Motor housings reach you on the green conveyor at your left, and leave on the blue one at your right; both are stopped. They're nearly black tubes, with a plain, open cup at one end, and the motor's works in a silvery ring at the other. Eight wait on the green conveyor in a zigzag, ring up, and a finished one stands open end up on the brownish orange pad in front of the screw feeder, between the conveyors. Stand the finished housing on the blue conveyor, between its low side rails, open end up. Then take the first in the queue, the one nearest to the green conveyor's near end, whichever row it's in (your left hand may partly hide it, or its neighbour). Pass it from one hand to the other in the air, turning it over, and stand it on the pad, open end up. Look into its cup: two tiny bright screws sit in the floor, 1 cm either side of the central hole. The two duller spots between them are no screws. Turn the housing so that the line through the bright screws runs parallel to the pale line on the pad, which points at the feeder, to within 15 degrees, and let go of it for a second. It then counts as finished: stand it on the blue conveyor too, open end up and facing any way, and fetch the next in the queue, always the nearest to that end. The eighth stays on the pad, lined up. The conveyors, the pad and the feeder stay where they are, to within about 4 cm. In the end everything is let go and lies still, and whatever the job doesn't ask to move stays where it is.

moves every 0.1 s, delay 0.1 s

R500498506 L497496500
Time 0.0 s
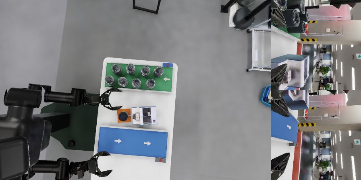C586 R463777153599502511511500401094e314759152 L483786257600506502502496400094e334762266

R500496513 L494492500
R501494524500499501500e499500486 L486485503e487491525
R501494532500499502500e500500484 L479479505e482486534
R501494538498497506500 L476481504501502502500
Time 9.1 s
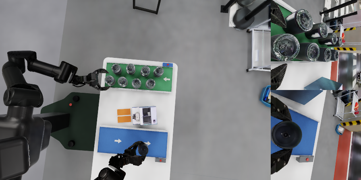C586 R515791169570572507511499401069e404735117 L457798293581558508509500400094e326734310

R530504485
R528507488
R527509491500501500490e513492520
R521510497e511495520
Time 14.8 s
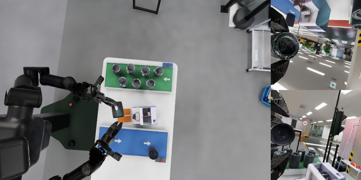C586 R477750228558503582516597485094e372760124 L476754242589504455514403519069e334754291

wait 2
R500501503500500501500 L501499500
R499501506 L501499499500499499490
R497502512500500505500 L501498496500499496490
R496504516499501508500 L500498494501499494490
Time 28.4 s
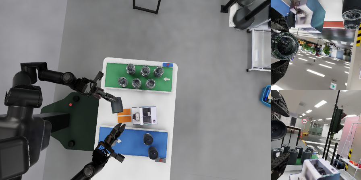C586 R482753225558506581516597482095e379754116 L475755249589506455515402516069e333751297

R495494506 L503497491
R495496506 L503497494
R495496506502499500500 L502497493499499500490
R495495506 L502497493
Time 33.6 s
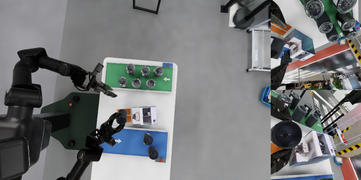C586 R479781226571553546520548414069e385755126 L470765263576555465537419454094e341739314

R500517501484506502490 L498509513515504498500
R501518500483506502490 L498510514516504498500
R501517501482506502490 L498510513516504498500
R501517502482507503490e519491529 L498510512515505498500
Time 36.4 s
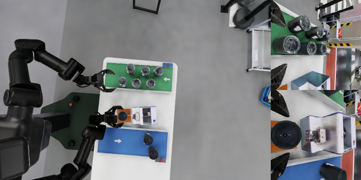C586 R479808225570571500499500400095e399749148 L469784288582557503504500400094e343725324

L499502503
L499501502
hold
hold
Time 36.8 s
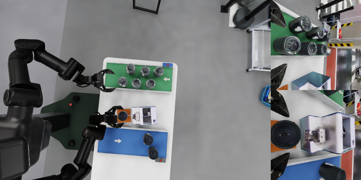C586 R480807225571571499499500400095e399749148 L469785288582557503504500400094e342725324

hold
hold
R500500500500500500460 L501501500
R500501500500500500460 L502502500
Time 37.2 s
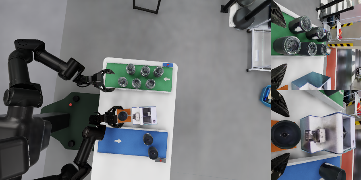C586 R480807225571571499499500400093e399749148 L469785289582557504505500400094e342725324

R500501500500500500460 L504504500
R499500500500500500460 L506505500
R500494499500500500460 L508507499
R501488497500500500460 L509509499
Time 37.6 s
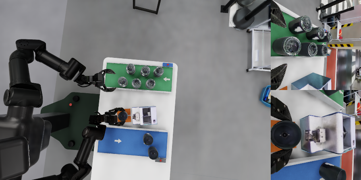C586 R479808225570571499499500400069e399749148 L471787289582557504505500400094e344726324

R504475493500500499460 L509509499
R506466489 L509509499
R507469491e512488485 L508507498
R507473486501499499490e511487480 L508507499
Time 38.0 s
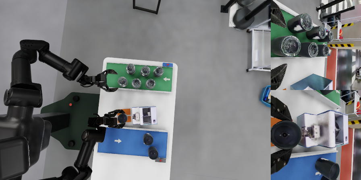C586 R480799221570571498499499400069e401747143 L474790289582557504505500400094e347728324

R507473478 L509508499
R506481483 L507506499
R506487482501499499490 L507506499
R503491476 L509507499
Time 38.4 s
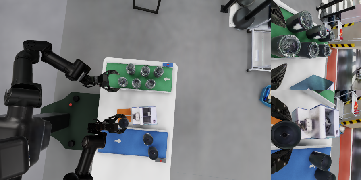C586 R482792214571571499500500400069e404743135 L476793289582557504505500400094e350729324

R507493466500499500490 L509508499
R507495468500498500490 L508507499
R510496467 L507505500
R511496468500498499490 L506504500
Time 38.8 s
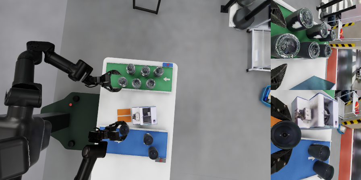C586 R484790202570571501502500400069e402741124 L479797289582557504505500400094e353731323

R513497469 L505503499
R514497469 L505503499
R516497470501499499490 L504502499
R517496470 L503502499
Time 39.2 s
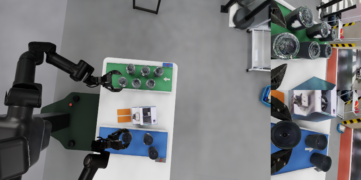C586 R488790189570571502504500400069e400737115 L481798289582557504505500400094e354732323

R519497470500499499490 L502501499
R520497471
R521499470500499500490
R522500471
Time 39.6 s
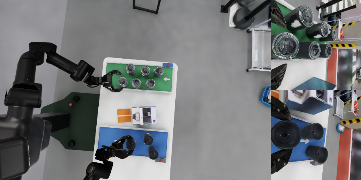C586 R495790178570571504506500400069e399733108 L481799289582557504505500400094e355733323

R524502472499499499490
R524505475
R523510478
R522514482
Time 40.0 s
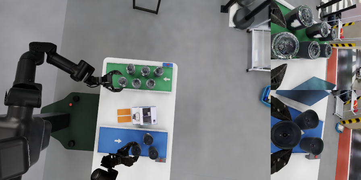C586 R504793167571571505507500400069e399730106 L481798289582557504505500400094e355733323

R518514491
R513512498
R509508502 L501500500500500500460
R506505502 L501501500500500500460
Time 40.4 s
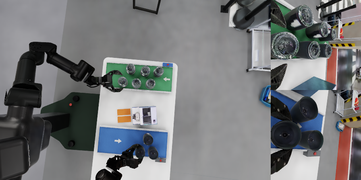C586 R510798163570571504507499400069e401730108 L481798289582557504505500400092e355733323

R504501503501499500526 L501501500500500500460
R502500503501499500526 L500500500500500500460
R500494502500500500524e498503501 L500494500500500500460
R498488503500500500513e498502499 L500487500500500500460
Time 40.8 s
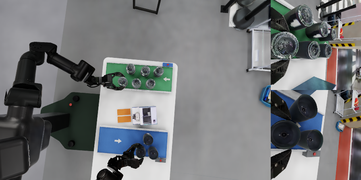C586 R511799162570571505507500400086e402730108 L482798289582557503505500400069e355732323

R495473510 L501469499500500500460
R491463514 L501457497499500500490
R490458522507498499500 L503456494492499498490e491495501
R488461529514497500500 L501465493485498498490e486504495
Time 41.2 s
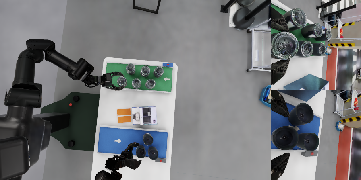C586 R508789166570571506507502400095e401729107 L481787288581558502505496400069e355729325

R488470526517498501500 L500475494481497498490
R489476526518497500500 L501478495481497498490
R489481525518497501500 L500482493481497499490
R488483525519498501500 L501482493482496499490
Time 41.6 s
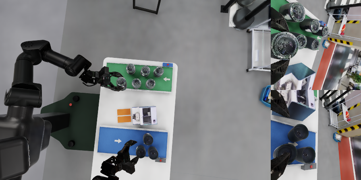C586 R504777177569568525511525404095e398729103 L481777283582556488507470405069e350731323

R489482526519498501500e487514498 L501483492482496499490
R487485526518497501500e487515500 L502482491481497498490
R488484529519497501500 L502483490481497498490
R487485529519497502500 L502485489481497499490
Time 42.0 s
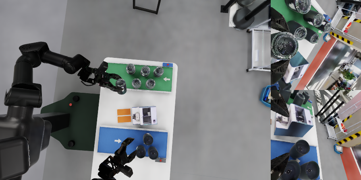C586 R500770188567559545513550414095e393733102 L481771278583551477511445417069e347735320

R487485529519497502500 L502485487481497499490
R488485529519497501500 L502486488481496499490
R487486530519498501500 L502488486481497499490
R487486530519498501500 L501489484480497499490
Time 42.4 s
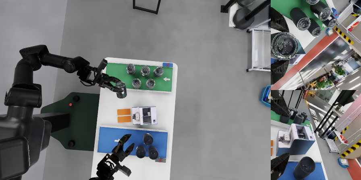C586 R495764199565545561515571431095e390738103 L481765273584543467513425436069e345739316

R486487531519497501500 L501489484480497499490
R487487529518497502500 L501490483481497499490
R488488527517497502500 L501491483481497499490
R490489525516498501500e491518516 L500491482480498499490
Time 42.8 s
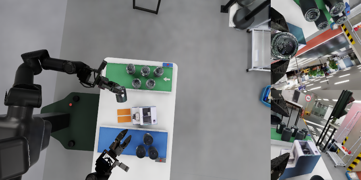C586 R490758211561529574517586453095e386744107 L481761266586532460515410459069e343744310

R491492523515498501500e491518517 L500492482480498499490
R491492522514498501500 L501492482481497499490
R493493518512499501500 L501493481480497499490
R494493517511499501500 L500492480480498499490
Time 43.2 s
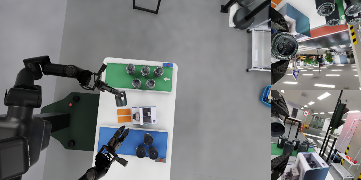C586 R487754220559513580517594471095e383750113 L481758259587520456515402486069e341750303

R494494516508499501500 L500494482482498499490
R494494515506499501500 L501494484484498499490
R495495510504499501500 L501497490491499500490
R496496509503500500500 L501497491494499500490
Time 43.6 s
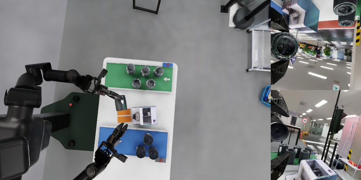C586 R485752225558506581517597481095e382752116 L481756252589509454515402509069e339754295

R497496509503500500500 L500496491494499499490
R495496510 L499495490494500499490
R496496507 L500495492496500500490
R496496507 L501495492497499499490
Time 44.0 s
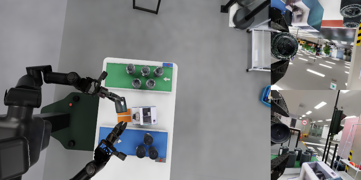C586 R484751228558504581516597484095e382753118 L481756249589506455515402516069e339756292

R496495509 L500495491497500499490
R497496507 L500497494e500498504
R497497506 L500496495e501498506
R497497505501500500500 L499497492
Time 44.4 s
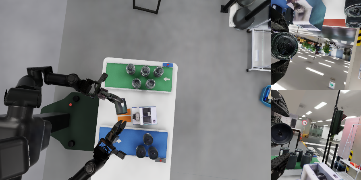C586 R484750230558504581516597484095e382754119 L482755247589504455514403519069e339757291

R497497505 L499498494
R498498503 L499498497
R499498502 L500498499
R499499502
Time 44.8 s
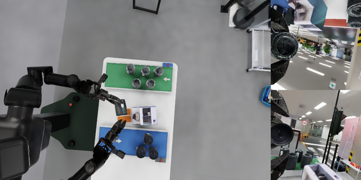C586 R483750231558503581516597484095e382754120 L481754246589505455515403519069e339756292

R499498502
R499499501
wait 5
R499500503500500502500 L500499499500499498490
R498501506500500504500 L500499499500499496490
R497502511499501510500 L500498497501499492490
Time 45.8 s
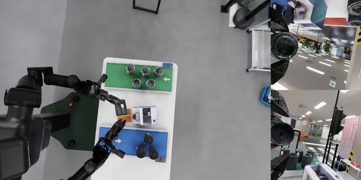C586 R483750232558504581514598484095e382755121 L481753245589502455512403519069e339757291

R496504514498503515500 L501498496502498489490
R495500515499503514500 L501499494502498488490
R495500514499502513500 L501499494502498488490e503501500
R496501511499501508460 L501500496502498491490e504499505
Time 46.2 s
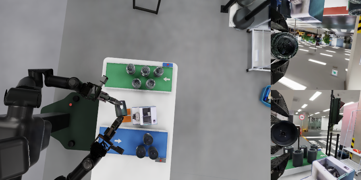C586 R481752237559518579494598482095e383756125 L482752244590489458496402517069e339758289

R497499510500500502460 L500501497502499495490
R498501506500500501460e504498499
R500502502500500501460e504497497
R499500501500499500460
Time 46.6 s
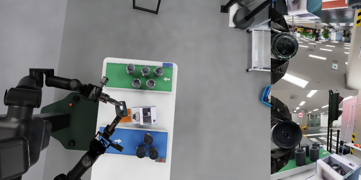C586 R481752240559521578490598481069e384757128 L482751243590483459489402516069e340758290

R499499500500499500460
R499500500500500500460 L499501499500501499525
L499501500500501500525
R500501494 L498502505500500500523
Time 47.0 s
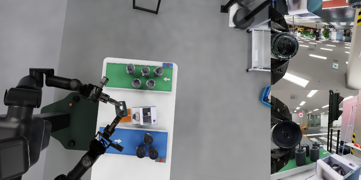C586 R481752240559521578490598481069e384756127 L482751243589483459488402516076e340757290

R502501487 L496503511500499500512
R503510483495497496490e504491480 L492507520501500501500
R502519484491495493490e507487478 L490510526502500501500e491486518
R502523486486493491490 L493512530508499502500
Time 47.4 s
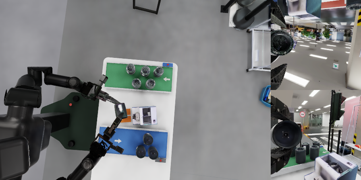C586 R480755236557522579493597478069e385754123 L480752247589483458488402516094e338755293

R500521491485492490490 L494513528512499503500
R501518493485492490490 L496510526515499503500
R501519494484492490490 L497510523516500503500
R501518495484492489490 L498509522517500503500
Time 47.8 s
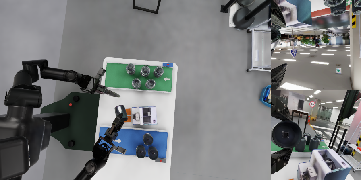C586 R479763233551532580510590458069e389748117 L478757257590493457492400498094e336749301

R501518495485492489490 L499509522517500504500
R500519495485492490490 L499508522516499503500
R501519495485492490490 L499508521517499503500
R501518496485492489490 L499510521517500503500
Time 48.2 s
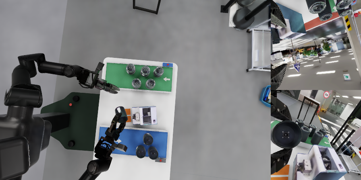C586 R478771232546543578528576442069e395743115 L478761265590508457496404474094e335743307

R501518496485492489490 L500508521516500503500
R500518497485492490490 L500510521516499504500
R501518497485491490490 L500509521517500503500
R501517499485491490490 L501508520517500503500
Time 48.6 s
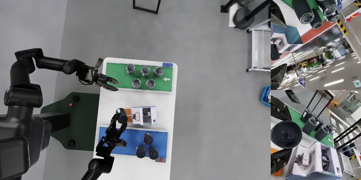C586 R478779230544553573546557431069e399739116 L478765274590522461500413451094e336738313

R501517498485492489490e510494508 L501509521516500504500
R500517499485492489490e509495508 L501509519516500503500
R500518500485491490490 L501509521517500503500
R501517500485491490490 L501509519516500503500
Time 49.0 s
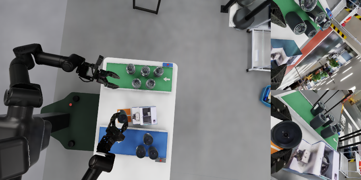C586 R478787230543562566561533428069e404736118 L479769282589534469504427432094e338733317

R502517499485492490490 L502508520516500503500
R500518499486492490490 L501510519516500504500
R501518499487492490490 L501509519517500504500
R501518500490494494490 L502509519516500503500
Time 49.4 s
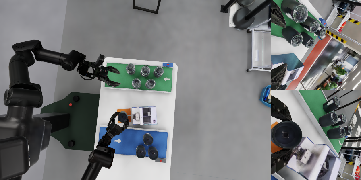C586 R478795229545569557573509432069e408732122 L480773290587545479507446416094e340729321

R501517500494496496490 L502509519516500503500
R501516500497499497490 L501511519516500504500
R501516499 L502510519516500504500
R500514500 L502510519516500504500
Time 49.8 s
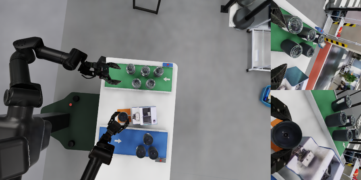C586 R478801229546571554576500435069e409732124 L481777297585552490509468406094e344726324

R501513500 L502510517515500503500e509496505
R501511501 L501511515512500503500e508498503
R500509500 L501509514510500503500
R501505500500500500526 L502507513509500502500
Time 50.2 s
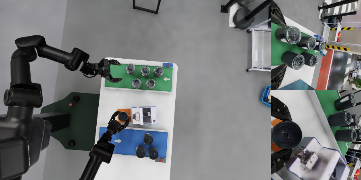C586 R477806229546571553576500435069e408734125 L482780304583556502510488401094e348724326

R501503500500500500526 L502507512507500502500
R502501500500500500524 L500505507503500501500
R502501500500500500512 L501503507502499501500
L501505508502499501500
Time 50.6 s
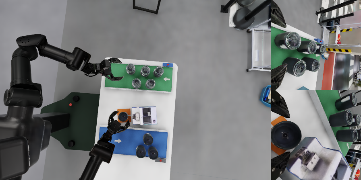C586 R477807229546571554576500435093e408735126 L482782308582557506510497401094e350722327

L501504507
L501504506501500500500
L501503507
L501503506501500501500
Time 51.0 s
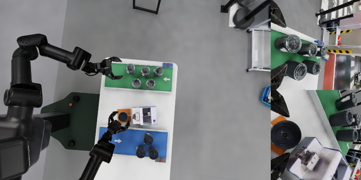C586 R478807229546571554576500435094e408735126 L483784310582557508511499401094e351722328

L501503506
L501503506
L500502504
hold
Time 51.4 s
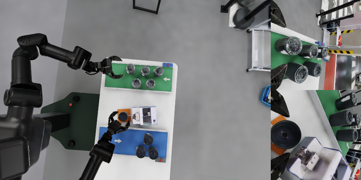C586 R478807229546571554576500435094e408735126 L483785312581557509511500401094e351722328

hold
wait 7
R500501500500500500460 L501501500
R500501500500500500460 L502502500
R499501499500500500460 L504504499
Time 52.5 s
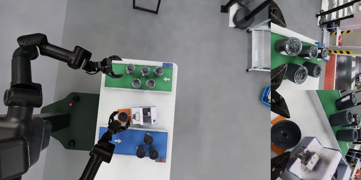C586 R478807229546571554576500435082e408735126 L483785313581557509511500401094e351722328

R499501500500500500460 L506505499
R501494497500500500460 L508507500
R502488496500500500460 L510509500
R505474492500504499460 L511510500
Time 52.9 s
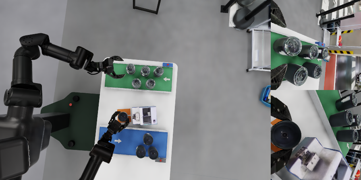C586 R477807229545571554576500435069e408734125 L485788313581558509511500401094e354722328

R507465489500507499490 L510510500
R506473492501505499490 L507506500
R507477489501510499490 L507507500
R506478483500517500490 L510508500
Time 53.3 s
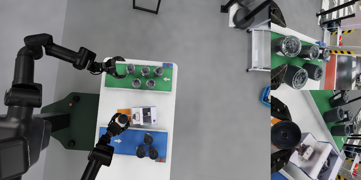C586 R480797225551571549570499429069e408732122 L489791313581558509511500401094e358723328

R505479480501519500490 L510510500
R505484477501519500490 L511509500
R506493473501519501490 L509509500
R507497473501519501490 L508507500
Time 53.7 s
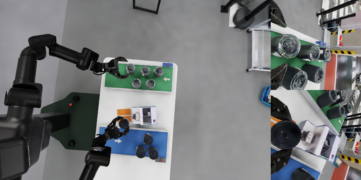C586 R482790216562571533548499412069e405736121 L492795313581558509511500401094e362724328

R508500471501519500490 L507506500
R508500472501519500490e487516503 L506504500
R510501471501520501490e488515506 L505504500
R511500475501520501490 L505503500
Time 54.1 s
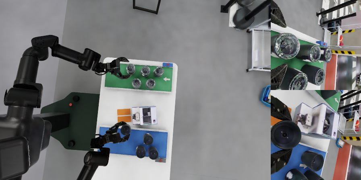C586 R486789203569571515522499402069e401741121 L495797313581558509511500401094e365726327

R512500475501519500490 L504503500
R513501475501519500490 L503502500
R515504474500520500490 L501502499
R516506476500520500490
